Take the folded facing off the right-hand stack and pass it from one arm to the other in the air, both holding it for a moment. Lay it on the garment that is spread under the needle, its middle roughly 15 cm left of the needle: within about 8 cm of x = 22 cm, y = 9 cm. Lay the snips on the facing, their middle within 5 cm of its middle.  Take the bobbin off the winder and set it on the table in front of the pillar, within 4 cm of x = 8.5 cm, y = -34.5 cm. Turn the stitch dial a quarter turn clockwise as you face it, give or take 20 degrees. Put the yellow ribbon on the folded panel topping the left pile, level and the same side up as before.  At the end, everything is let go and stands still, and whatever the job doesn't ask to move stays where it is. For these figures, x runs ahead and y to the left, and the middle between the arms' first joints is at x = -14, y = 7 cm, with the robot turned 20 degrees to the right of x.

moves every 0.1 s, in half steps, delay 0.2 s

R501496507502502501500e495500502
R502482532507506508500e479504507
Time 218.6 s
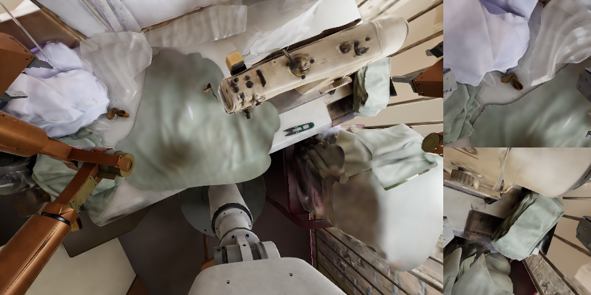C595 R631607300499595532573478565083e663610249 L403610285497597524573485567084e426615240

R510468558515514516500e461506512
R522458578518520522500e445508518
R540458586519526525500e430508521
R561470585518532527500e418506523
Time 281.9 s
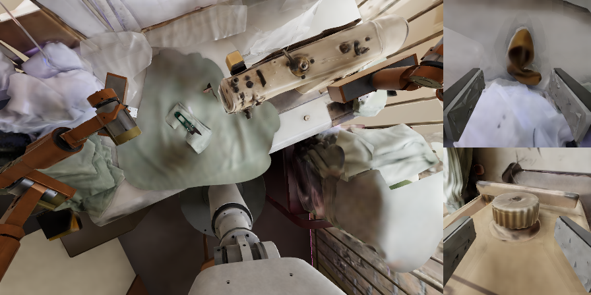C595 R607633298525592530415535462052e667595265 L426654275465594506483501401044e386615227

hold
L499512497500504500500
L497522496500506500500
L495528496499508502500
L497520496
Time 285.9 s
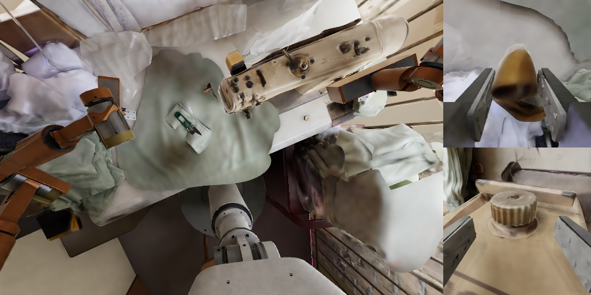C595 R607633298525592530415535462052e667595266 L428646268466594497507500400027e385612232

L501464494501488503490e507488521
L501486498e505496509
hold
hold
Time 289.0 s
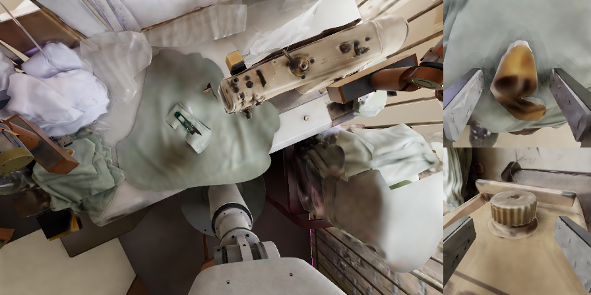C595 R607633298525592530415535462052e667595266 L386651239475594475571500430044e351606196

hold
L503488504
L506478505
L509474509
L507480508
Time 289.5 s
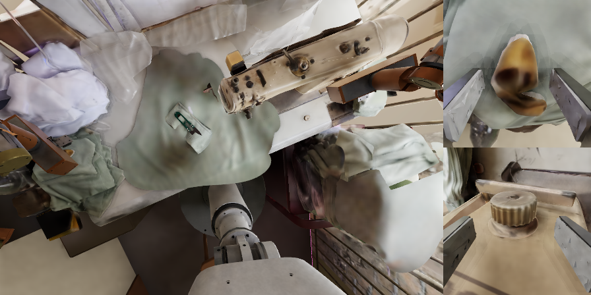C595 R607633298525592530415535462052e667595266 L386648239475593474571500429044e352606198

L507478508
L505474507
L507474508e518512518
L505480507e518512513
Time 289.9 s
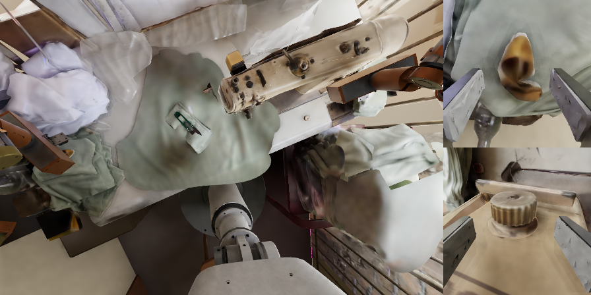C595 R607633298525592530415535462052e667595266 L388644240475593474571500429044e353607201

L505490503
hold
hold
hold
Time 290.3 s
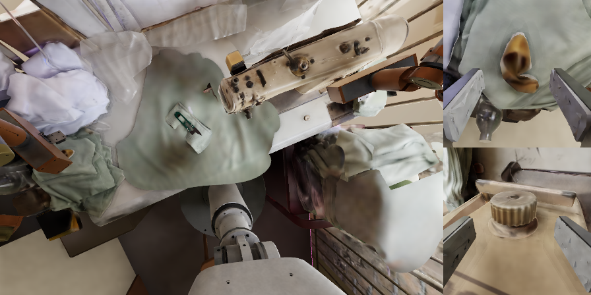C595 R607633298525592530415535462052e667595266 L389641241475593474571500429044e356608203

hold
hold
hold
hold
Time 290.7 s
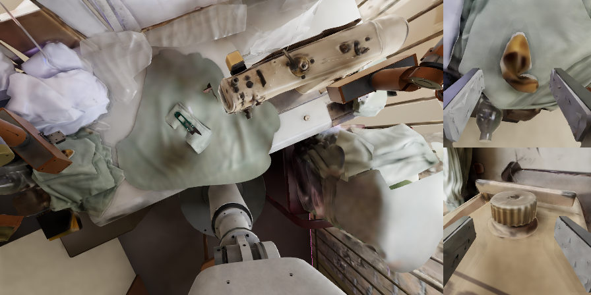C595 R607633298525592530415535462052e667595266 L389641241475593474571500429044e356608203

hold
hold
hold
hold
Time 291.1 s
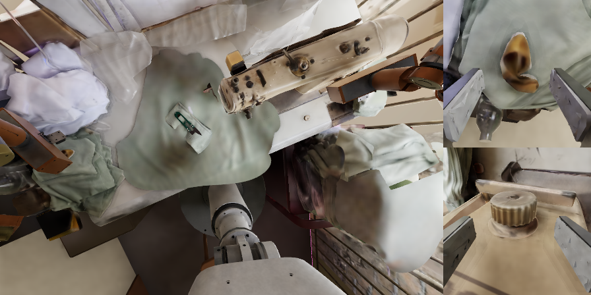C595 R607633298525592530415535462052e667595266 L389641241475593474571500429044e356608203

hold
hold
hold
hold
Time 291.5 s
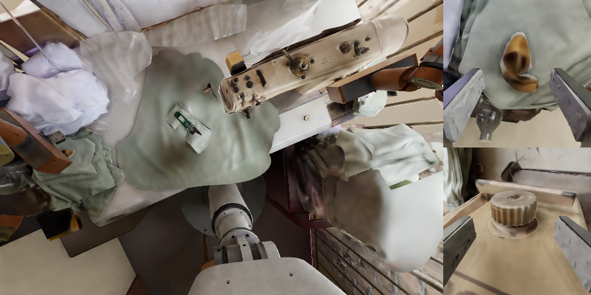C595 R607633298525592530415535462052e667595266 L389641241475593474571500429044e356608203

done
